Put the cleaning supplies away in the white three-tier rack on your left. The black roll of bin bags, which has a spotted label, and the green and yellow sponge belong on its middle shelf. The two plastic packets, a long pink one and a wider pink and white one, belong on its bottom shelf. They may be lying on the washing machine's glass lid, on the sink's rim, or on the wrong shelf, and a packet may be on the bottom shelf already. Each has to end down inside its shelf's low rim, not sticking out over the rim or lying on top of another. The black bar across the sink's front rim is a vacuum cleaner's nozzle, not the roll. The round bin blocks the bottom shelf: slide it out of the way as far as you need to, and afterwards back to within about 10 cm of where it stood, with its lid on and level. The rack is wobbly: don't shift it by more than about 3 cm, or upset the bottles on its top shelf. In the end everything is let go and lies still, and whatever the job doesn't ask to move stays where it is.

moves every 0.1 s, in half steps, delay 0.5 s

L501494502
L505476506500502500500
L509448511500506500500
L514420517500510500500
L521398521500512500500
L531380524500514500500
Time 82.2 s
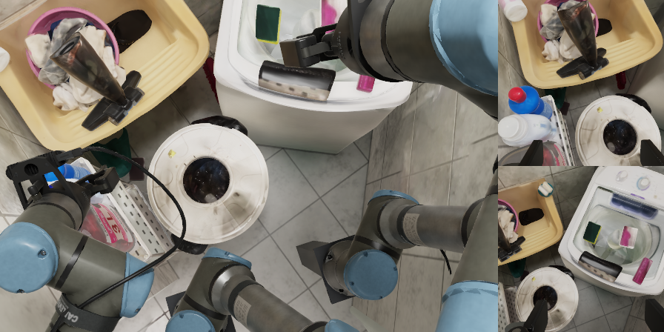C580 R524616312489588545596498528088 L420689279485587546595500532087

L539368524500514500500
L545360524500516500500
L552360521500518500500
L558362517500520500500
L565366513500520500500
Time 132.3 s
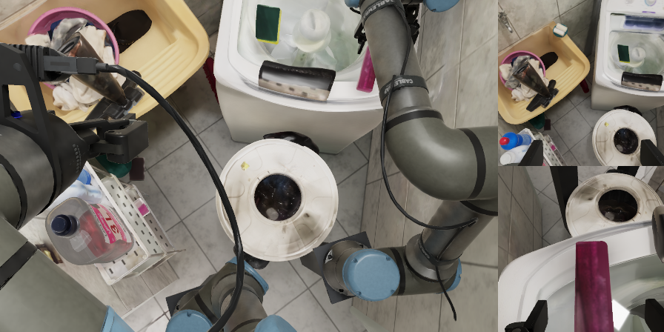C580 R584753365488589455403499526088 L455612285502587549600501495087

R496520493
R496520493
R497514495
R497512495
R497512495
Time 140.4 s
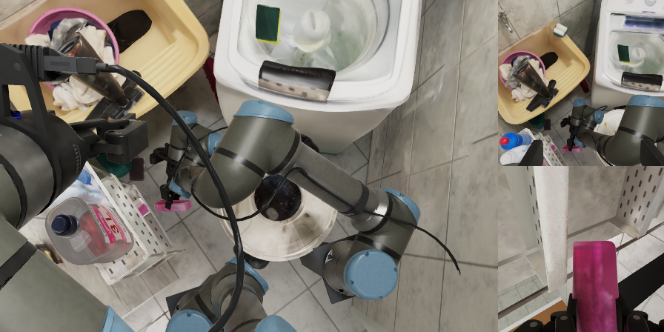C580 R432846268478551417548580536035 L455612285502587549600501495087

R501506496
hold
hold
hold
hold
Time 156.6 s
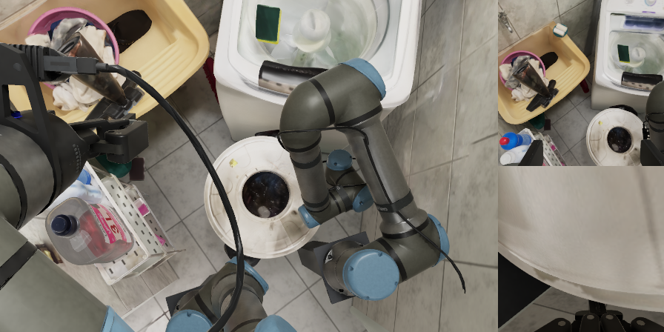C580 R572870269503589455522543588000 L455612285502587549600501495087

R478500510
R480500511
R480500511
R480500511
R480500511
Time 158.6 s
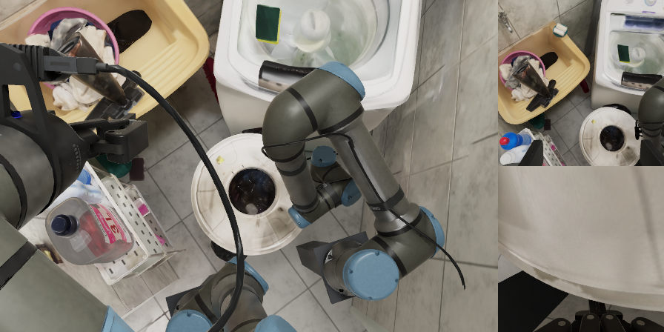C580 R560870272503589455522543588000 L455612285502587549600501495087

R479500508
R480500511
R478500510
R478500510
R478500510
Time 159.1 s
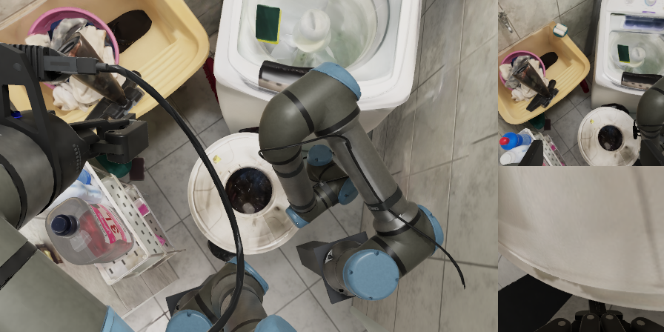C580 R557870273503589455522543588000 L455612285502587549600501495087

R478498510
R478498510
R478498510
R480500511
R483500510
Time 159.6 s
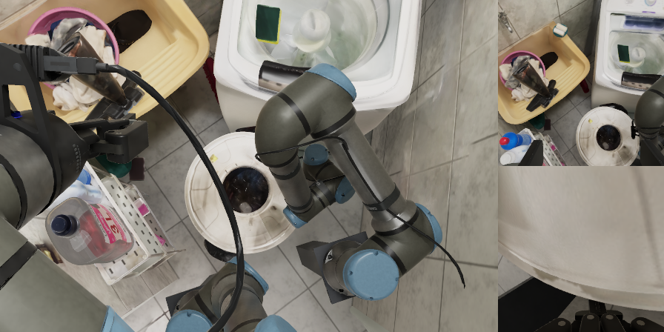C580 R554870273503589455522543588000 L455612285502587549600501495087

R483500508
R483498508
R483498508
R485498508
R485500508
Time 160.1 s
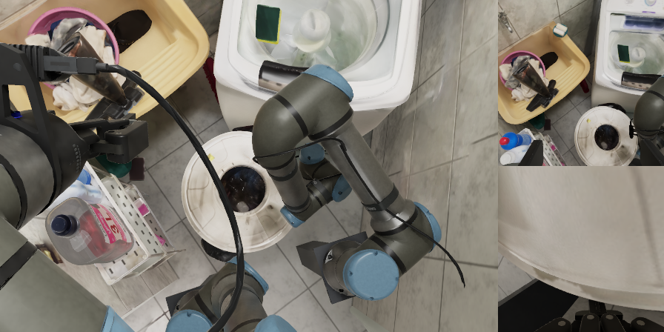C580 R551870274503589455522543588000 L455612285502587549600501495087

R483500508
R485500508
R485498508
R487498509
R485498508
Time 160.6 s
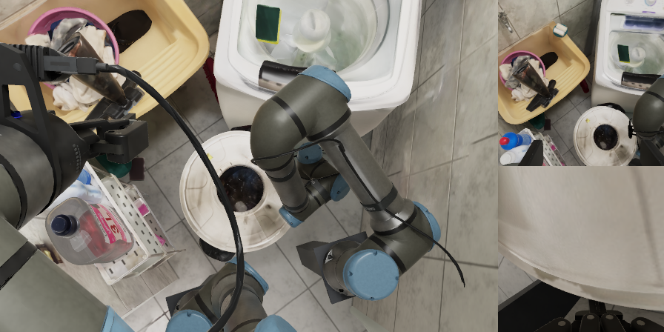C580 R549870275503589455522543588000 L455612285502587549600501495087

R488500507
R485500508
R487500509
R488500507
R488498507
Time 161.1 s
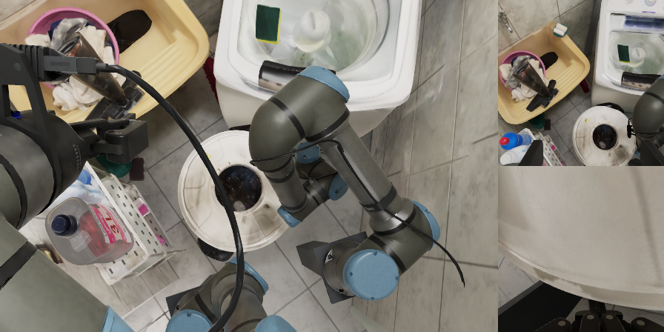C580 R548870275503589455522543588000 L455612285502587549600501495087

R488498507
R487498509
R487500509
R488500507
R488500507
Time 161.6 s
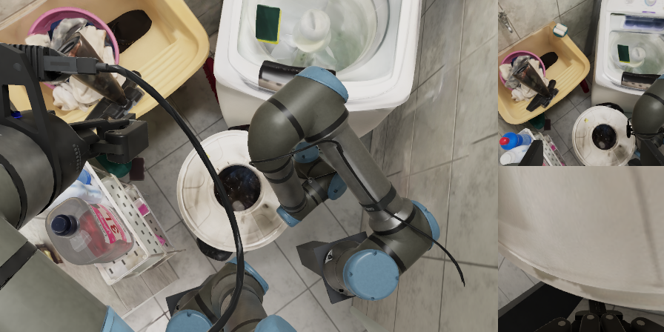C580 R547870275503589455522543588000 L455612285502587549600501495087

R490500505
R492500506
R492498506
R492498506
R492500506
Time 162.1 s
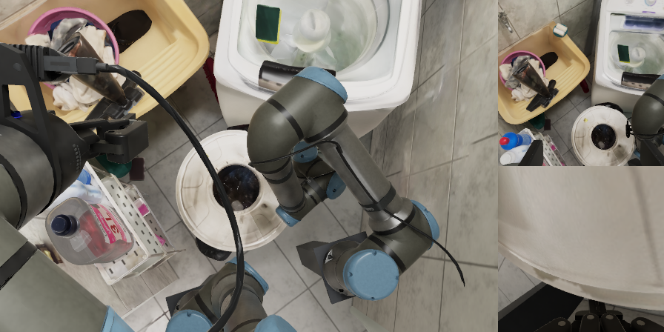C580 R546870276503589455522543588000 L455612285502587549600501495087

R494500505
R494500505
R494500505
R494500505
R494500505
R494500505
R494500505
R490500505
R488500505
R486500506
R485500508
R483498510
R479498508
R476498510
R479500508
R478498510
R479498508
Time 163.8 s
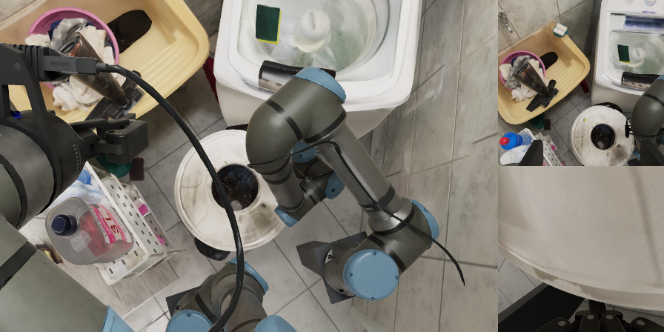C580 R545870276503589455522543588000 L455612285502587549600501495087

R476498510
R478500510
R478498510
R476498510
R476498510
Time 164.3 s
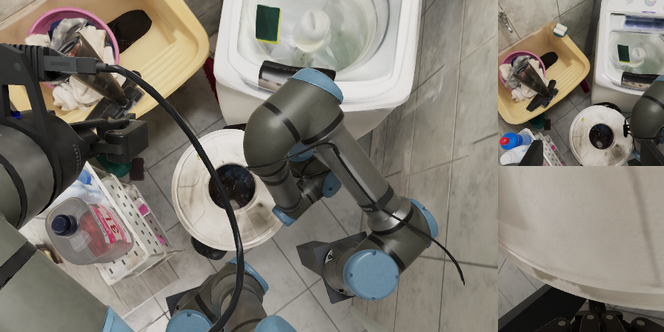C580 R541870277503589455522543588000 L455612285502587549600501495087

R477500508
R478498510
R479498508
R476498510
R477498508
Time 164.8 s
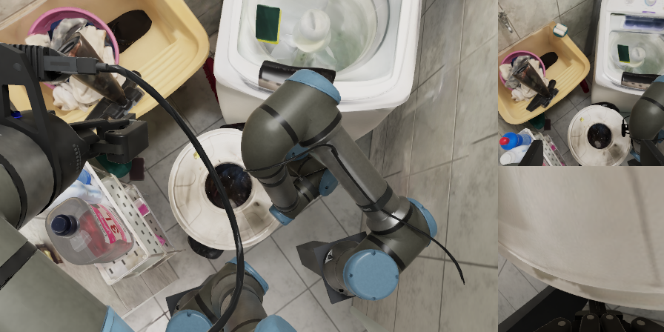C580 R539870277503589455522543588000 L455612285502587549600501495087

R476498510
R478498510
R478498510
R476498510
R476498510
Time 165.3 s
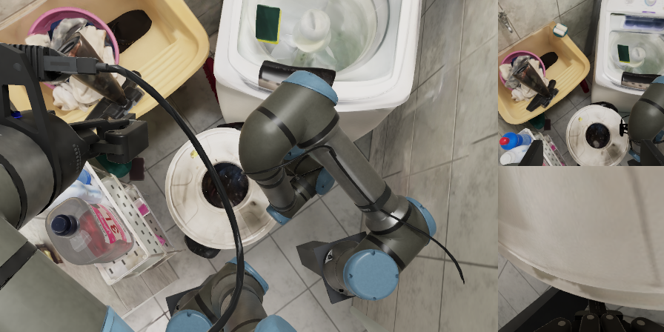C580 R535870278503589455522543588000 L455612285502587549600501495087

R477498508
R477498508
R477498508
R476498510
R478498510
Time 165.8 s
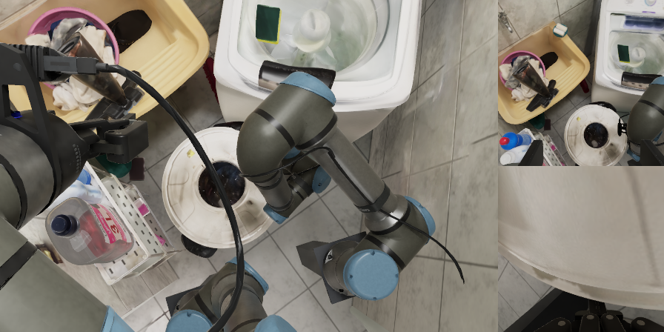C580 R532870279503589455522543588000 L455612285502587549600501495087

R476498510
R476498510
R476498510
R476498510
R477498508
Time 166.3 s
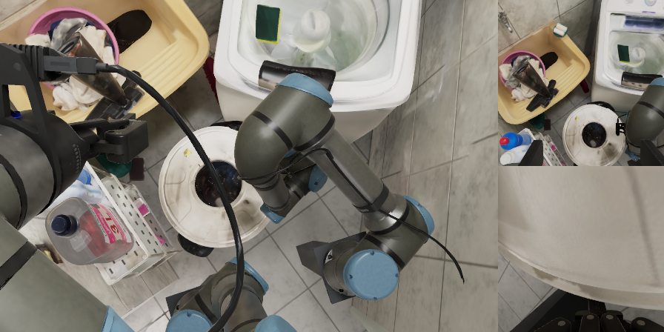C580 R530870279503589455522543588000 L455612285502587549600501495087

R477498508
R481498509
R483498508
R494496505
R503494503
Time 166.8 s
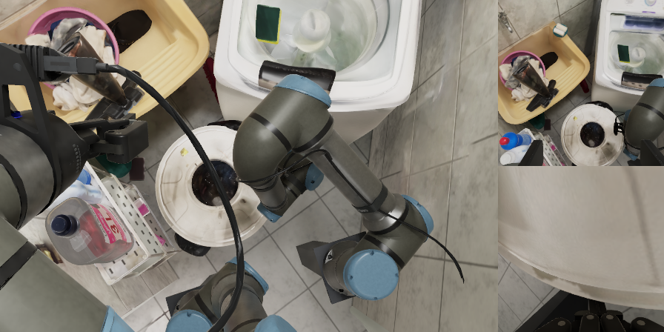C580 R526870280503589455522543588000 L455612285502587549600501495087

R508492502
R513490500502500501540
R515488498502500501540
R515482498502500501540
R515478500500500500540
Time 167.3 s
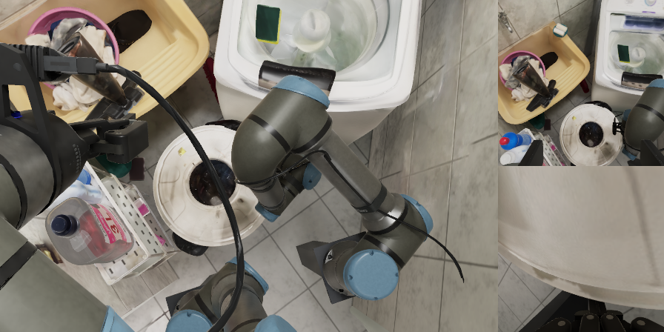C580 R525869281503590456521543588000 L455612285502587549600501495087

R510476501500500500540
R510474501500500500540
R506484502502500501536
R501492502502500501523
R499500502501500502511
